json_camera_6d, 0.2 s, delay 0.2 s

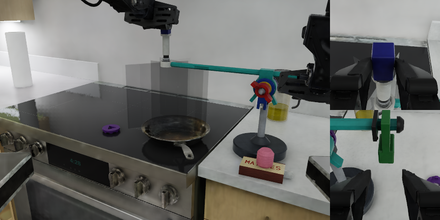R 338 -37 669, 38 4 93, 91 14 -38, 36. L 0 -240 840, 42 -5 90, 90 15 -41, 24. Camera 397, 0 -94 -33
{"right": {"position": [0.338, -0.037, 0.669], "rotation": [0.148, -0.989, -0.017, 0.914, 0.143, -0.379], "gripper": 0.036}, "left": {"position": [0.000, -0.240, 0.840], "rotation": [0.113, -0.988, -0.103, 0.899, 0.145, -0.414], "gripper": 0.024}}

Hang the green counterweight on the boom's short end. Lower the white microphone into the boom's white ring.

{"right": {"position": [0.338, -0.037, 0.669], "rotation": [0.145, -0.989, -0.016, 0.914, 0.141, -0.380], "gripper": 0.036}, "left": {"position": [0.000, -0.215, 0.851], "rotation": [0.118, -0.990, -0.078, 0.899, 0.140, -0.415], "gripper": 0.011}}
